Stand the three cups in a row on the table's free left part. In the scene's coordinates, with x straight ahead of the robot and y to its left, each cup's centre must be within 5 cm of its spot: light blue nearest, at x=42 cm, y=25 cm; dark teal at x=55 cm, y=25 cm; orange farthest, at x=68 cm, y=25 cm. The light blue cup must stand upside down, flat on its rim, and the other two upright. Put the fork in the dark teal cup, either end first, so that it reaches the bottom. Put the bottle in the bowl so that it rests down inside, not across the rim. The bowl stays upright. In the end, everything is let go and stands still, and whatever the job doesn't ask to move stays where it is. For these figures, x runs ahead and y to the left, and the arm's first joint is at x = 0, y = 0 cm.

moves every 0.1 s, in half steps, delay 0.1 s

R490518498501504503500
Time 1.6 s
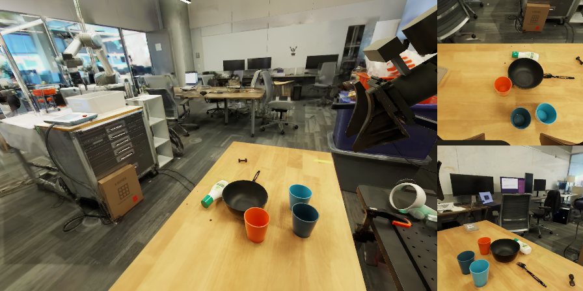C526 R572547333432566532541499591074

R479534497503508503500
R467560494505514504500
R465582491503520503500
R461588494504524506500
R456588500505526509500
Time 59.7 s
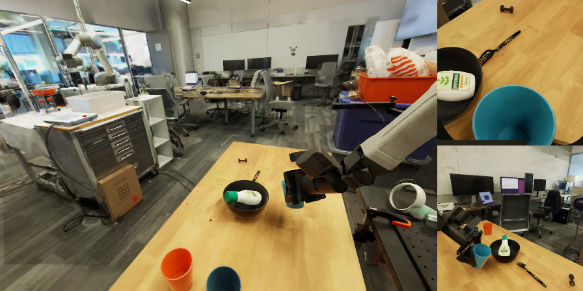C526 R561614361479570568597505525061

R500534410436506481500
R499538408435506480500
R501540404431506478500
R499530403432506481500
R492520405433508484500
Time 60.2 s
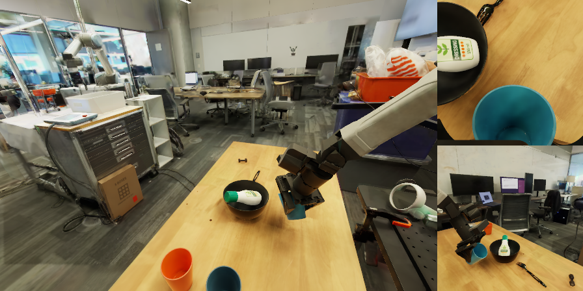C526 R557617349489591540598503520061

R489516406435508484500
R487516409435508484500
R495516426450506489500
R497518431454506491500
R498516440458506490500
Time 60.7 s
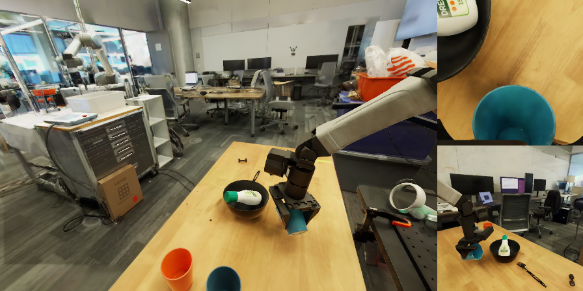C526 R555620338498600510599500515061

R486518448459506493500
R485514459469506497500
R493514466475504498500
R495516476481504498500
R492520483483504499500
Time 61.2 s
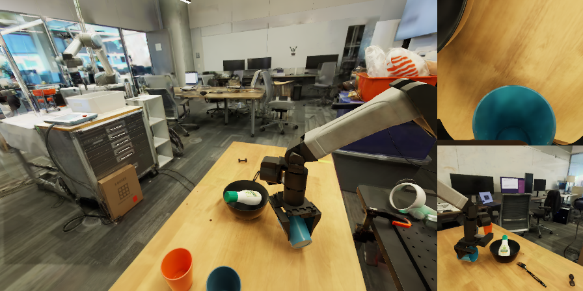C526 R554622332503600493599498513061

R490522487484504502500
R490522489486504503500
R490518489488502503500
R489514495492502503500
R488508497494502504500
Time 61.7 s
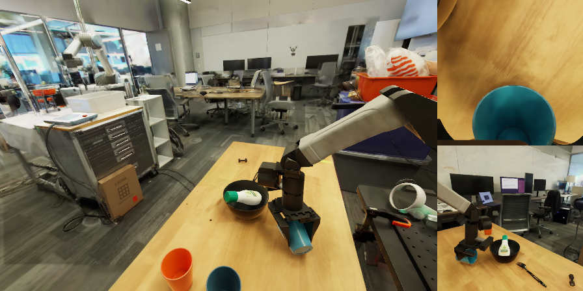C526 R554625330505599487599497513061

R489506500496502505500
R489506500496502505500
R492506499496502505500
R492506499496502505500
R491506500
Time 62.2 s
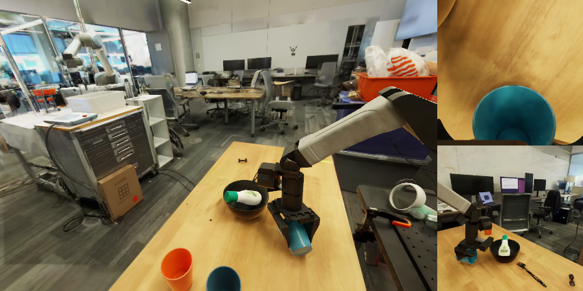C526 R553625330504599486599498513061

R495506502
R495504502
R495500502
R495498502
R497498503
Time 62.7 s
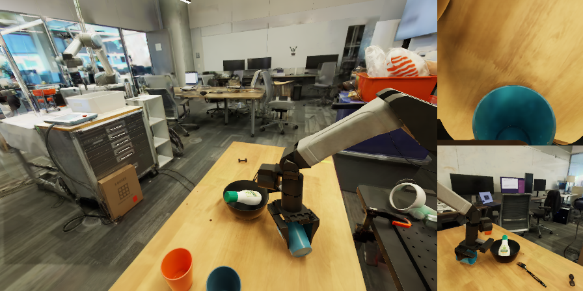C526 R553626329503599485599498512061

hold
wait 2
R500498500500500500514
R500498500500500500513
R499498502500500500510
hold
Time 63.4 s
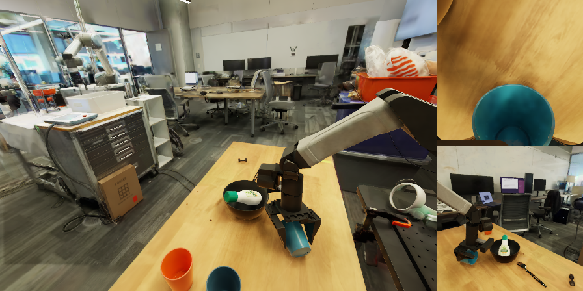C526 R553626330503599485599499512074

hold
hold
hold
R497484503515500505500
R488466508532502512500
R486464511547502512500
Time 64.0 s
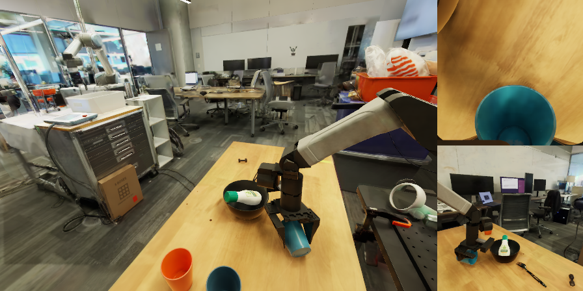C526 R554626330502599490599499511074

R480458515558502517500
R470468518564500517500
R478482516565502516500
R482492521564504513500
R485492524564506513500
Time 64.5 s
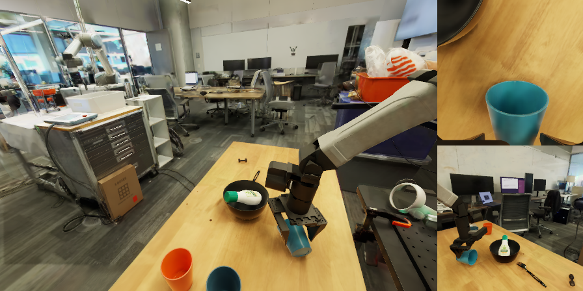C526 R553623330497598520599500513074

R484486526563506515500
R482480527565506516500
R481476524564506517500
R481474522564506517500
R487480520561506516500
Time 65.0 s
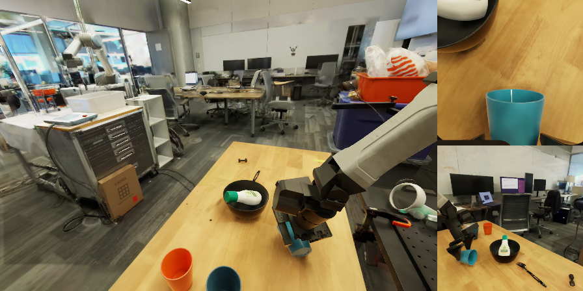C526 R553625331494585552599499513074

R491484520555506513500
R494486519548504510500
R499494517542504508500
R505504513540504504500
R514514508539504502500
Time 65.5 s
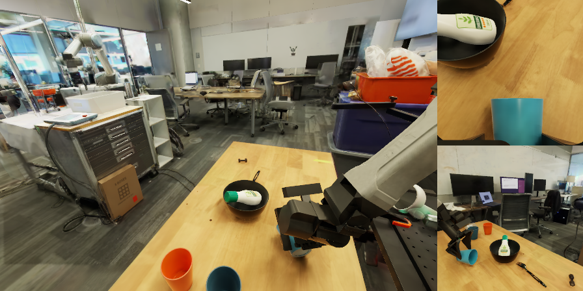C526 R551624333491568573599501512074

R517518505535502500500
R514510504524502500500
R507502503517502501500
R503498503512502503500
R504498502508500501500
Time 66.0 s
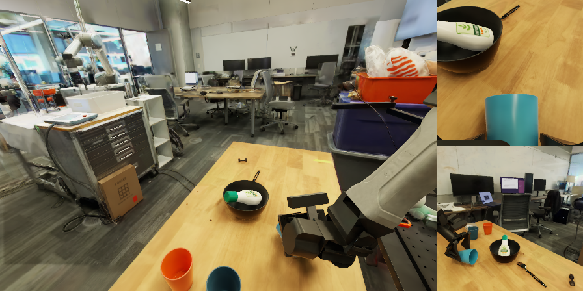C526 R552626334492559580599499511074

R503500499506500501500
R505502498507500499500
R506504496
R506504496
R507504499
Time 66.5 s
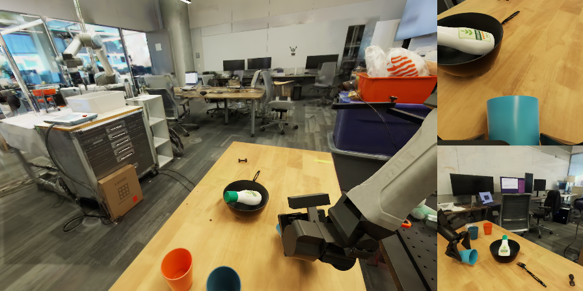C526 R552626333491556582599499511074

R506502501
hold
hold
hold
R499500502498500499494
R500500500498500499494
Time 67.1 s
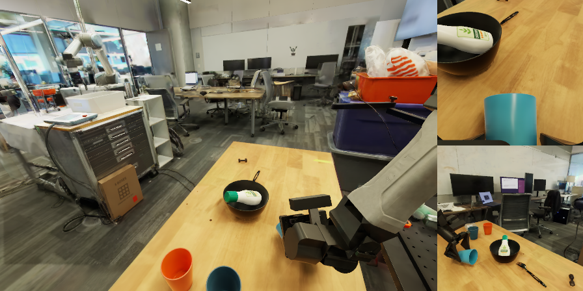C526 R553626333492556582599499511069

R500500500498500499488
R500500500498500499488
R500500500498500499488
R500500500498498499488
R498500499498498499488
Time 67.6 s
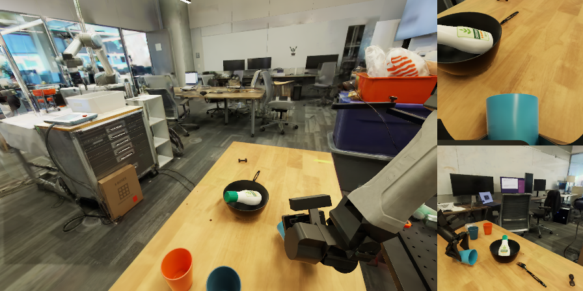C526 R553626333492556583599499511059

R498500499498498499488
R499500497499498502504
hold
R481460498494500508500
R463418499490500518500
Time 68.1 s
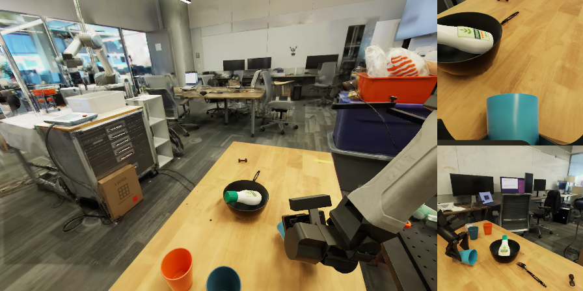C526 R553626333492556583599499511059

R459404489475500517500
R453396482464502517500
R459410473456504511500
R477434464450504504500
R491454450445502496500
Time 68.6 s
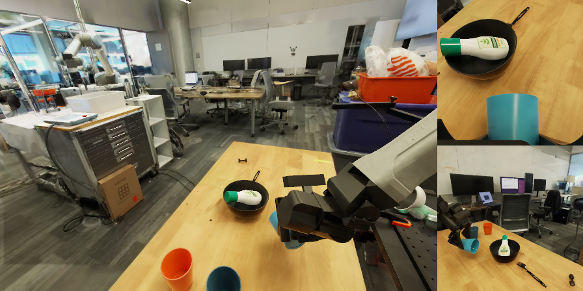C526 R544611330486570570599510511060

R498462445443502495500
R495472441442504492500
R494482438442504492500
R493492436442504492500
R498506436442506488500
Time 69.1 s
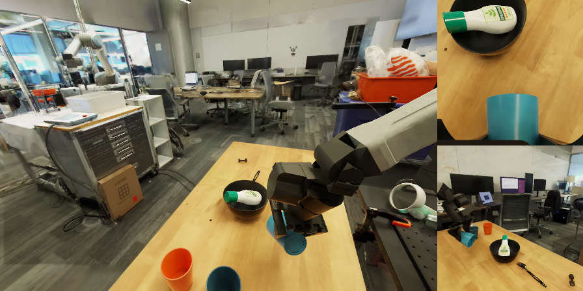C526 R540606320486590542599512508060

R498510434440506487500
R494502434441506490500
R488494433442506492500
R482490431441506494500
R480494430441506494500
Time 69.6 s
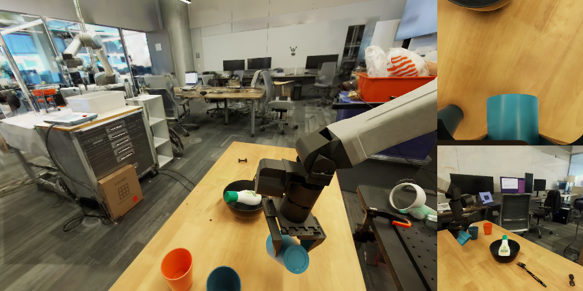C526 R536607309491599510600509503060

R482498431441506494500
R483502434441508494500
R481504435443508495500
R477506438443508497500
R475506439443508497500
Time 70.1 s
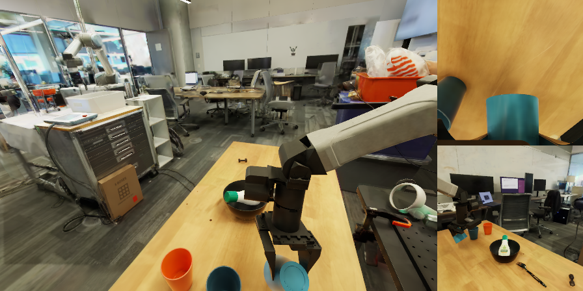C526 R532609297493597476600507499060

R474512440443508497500
R473514442443508497500
R481506459458506497500
R486508468460506498500
R487508475464506497500
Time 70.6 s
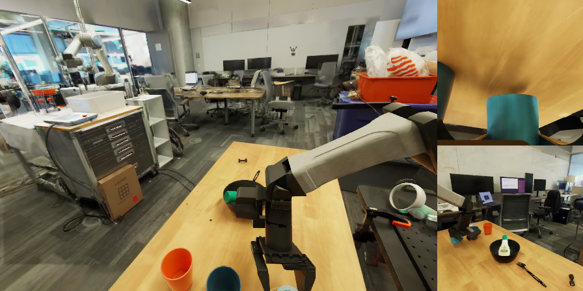C526 R529615287495586449600503496060

R485512478464508497500
R489512486472506499500
R495510491481506498500
R493506497487504501500
R491506500488504501500
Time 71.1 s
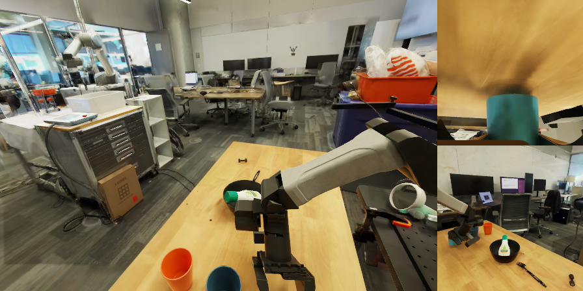C526 R529618284495577436600500493060

R495514502489504500500
R497520503492504499500
R496518505492504499500
R494512504493502501500
R494506504
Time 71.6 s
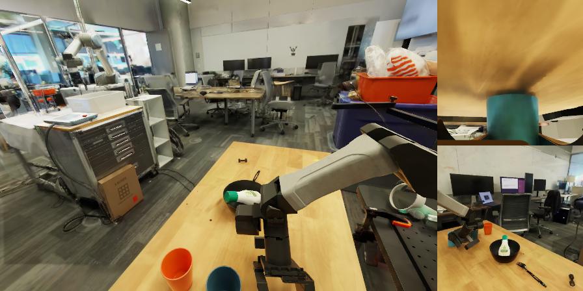C526 R529621283496574433600498492060

R493502506
R490498507
R490498507
R490498507
R493498506
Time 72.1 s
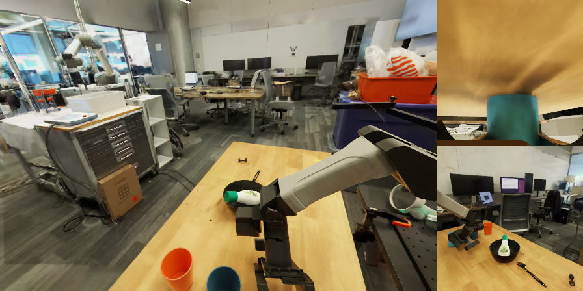C526 R529621284495573432600499492060

R496500505
hold
hold
hold
hold
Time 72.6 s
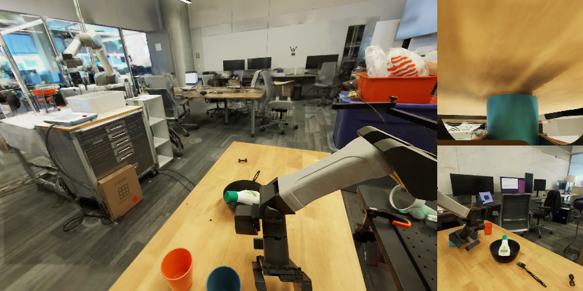C526 R528621284495573431600499491060

hold
R501500498501500498514
R501500498501500498514
R501500498501500498511
hold
hold
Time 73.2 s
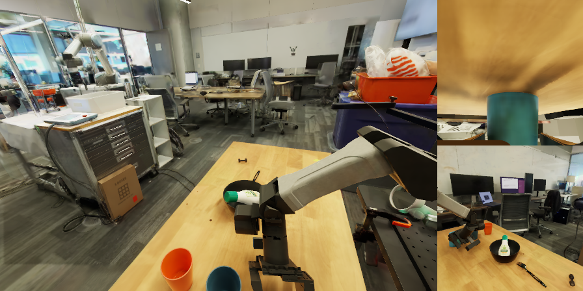C526 R528621284494573431600500491074

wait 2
R496470514503500503500
R492438527503500508500
R492418542507502510500
R493402556510502513500
R502400571523504512494
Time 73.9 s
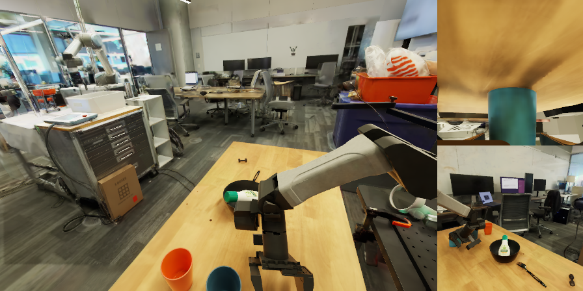C526 R528617288494572431600499490074

R510408581535506511494
R523426587544506509488
R537450590548508501488
R541472595549508498488
R542486597552510497488
